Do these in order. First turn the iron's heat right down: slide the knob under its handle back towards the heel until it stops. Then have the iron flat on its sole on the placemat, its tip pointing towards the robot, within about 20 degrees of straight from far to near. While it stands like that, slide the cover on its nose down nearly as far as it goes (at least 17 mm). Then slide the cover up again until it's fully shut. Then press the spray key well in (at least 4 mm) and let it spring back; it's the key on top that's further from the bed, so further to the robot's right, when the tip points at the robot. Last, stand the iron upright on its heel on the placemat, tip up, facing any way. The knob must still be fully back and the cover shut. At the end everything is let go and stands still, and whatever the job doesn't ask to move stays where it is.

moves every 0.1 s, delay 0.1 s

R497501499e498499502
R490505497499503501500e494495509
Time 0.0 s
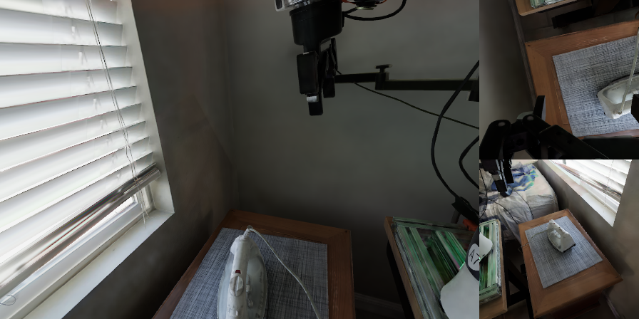C523 R534528358518598508448516416087e618441284

R479512494497507501500e486490519
R465520490495511502500e476483530
R451529485493516503500e463478542
R441537482491520502500e449475550
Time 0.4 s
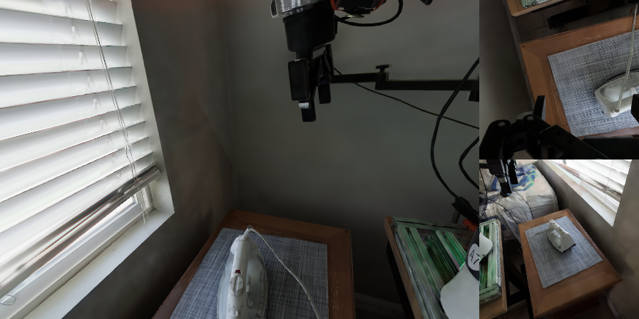C523 R528532355517598504442514420087e614438289

R435544480491525499500e435475555
R433551478491529497500e421478555
R432558476493532494500e409484551
R435565476496534492500e401491544
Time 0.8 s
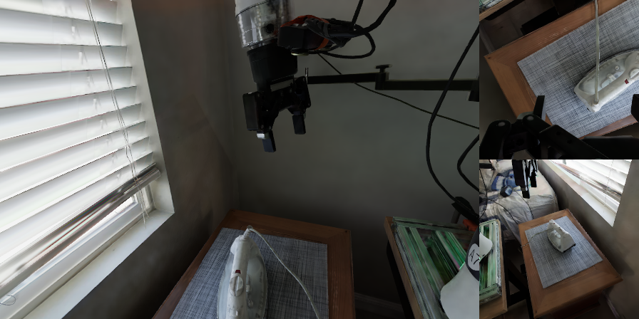C523 R511546346517598492424508436087e598433301

R439571476499535489500e395500535
R445574478502535488500e394508524
R452576481505535488500e396516513
R458575484508534488500e402523504
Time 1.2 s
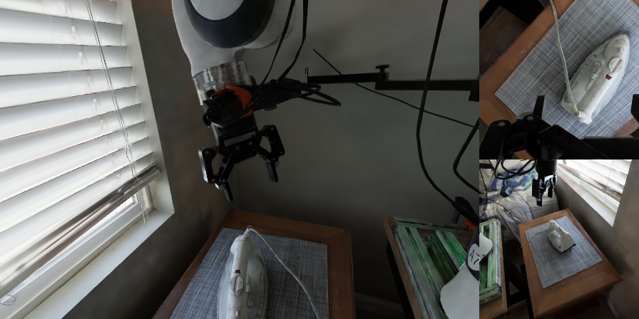C523 R497566338522596486408516465087e572433309

R465571486510531489500e411527496
R472563491511527490500e423529488
R477553495511523492500e436528485
R482542499510519495500e452524485
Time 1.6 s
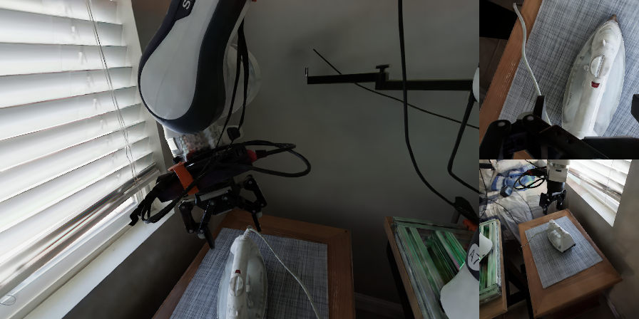C523 R490586333529595488404529493087e550439309

R486528502508514497500e467518489
R490515503505509499500e482510493
R492505503503506500500
R494500503501504501500
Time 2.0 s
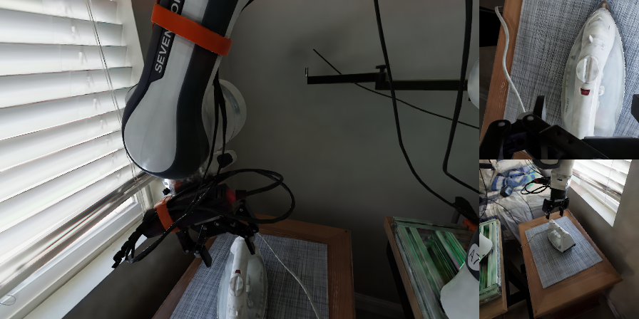C523 R487594333532594491405532504087e541444306

R495498502500503501500
R496499501500503501500
R496499499
R497499499
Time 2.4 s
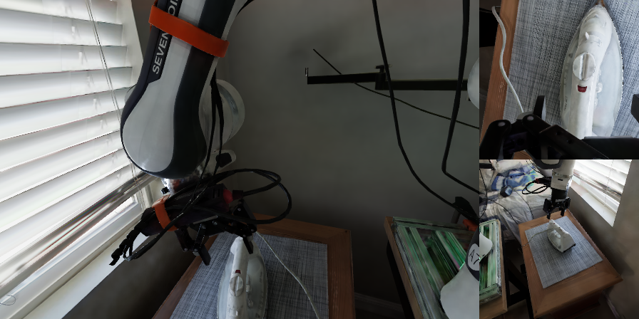C523 R487593334531595491405531506087e540444306

R498500499
hold
hold
hold
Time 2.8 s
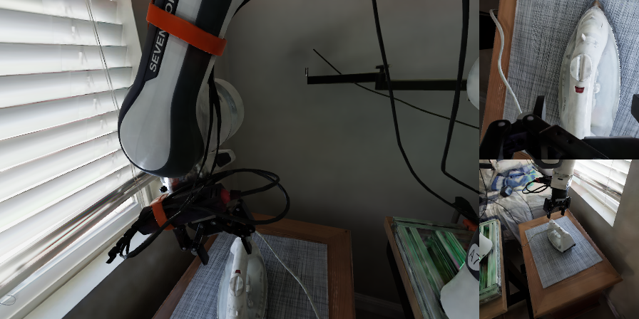C523 R486593333530595490405531507087e540444306

hold
R503508499499500498478
R505515498498500495478
R509528497497500491482
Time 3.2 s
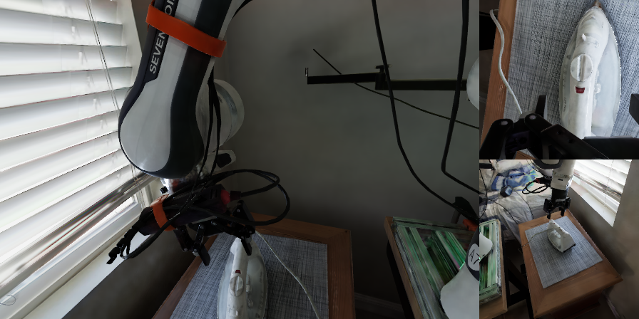C523 R487594333531595490406532508075e538445305

R511536495495499488491
R511537494495498487500
R510534495494498489500
R508529496494498490500
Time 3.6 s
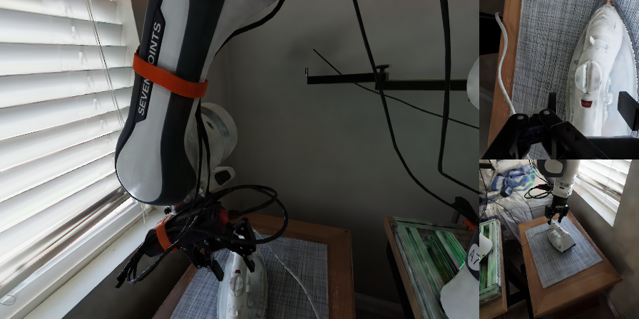C523 R490604332541591488409542508066e530451304

R507522497494498492500
R506516497494498494500
R505512497494499495500
R504507496495499496500
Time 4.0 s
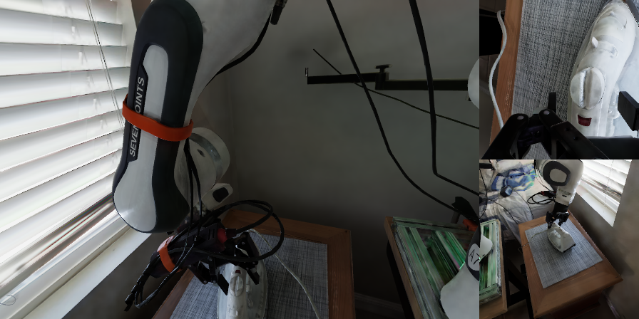C523 R492611332546588487412547507066e524457304

R504506496495499497500
R505505495495499498500
R506505495495499499500
R507506495495499499500
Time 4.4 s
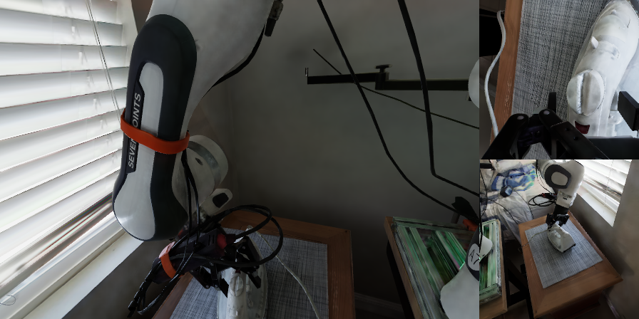C523 R493613331548587487413549507066e522459304

R506504496496499499500
R505503496496499500500
R503501496496499500500
R502500496496499500500
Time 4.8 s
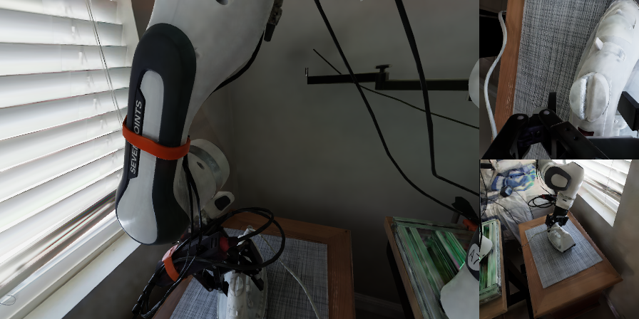C523 R494614331549586486414550507066e522460305

R502500497496499500500
R502500497496499500500
R501499498497499500500
R501499499
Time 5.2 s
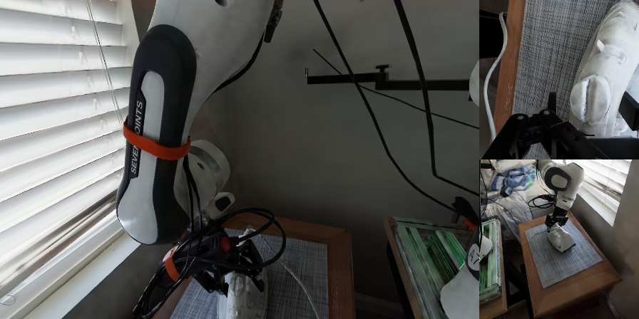C523 R494614331549586485414550505066e521460305

R500498499
R500498498
R500498498
R501498499
